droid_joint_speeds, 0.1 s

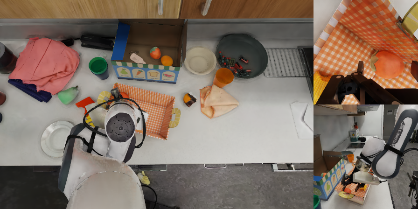R joints -12 28 29 -132 8 185 53, 604 207 66, 40 31 -86, 65 56 51, 76. Camera 416 -4 795, 29 9 -95, 30 -96 1

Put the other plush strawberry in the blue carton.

[0.09, 0.11, -0.07, 0.09, 0.00, 0.03, 0.00, 0.14]
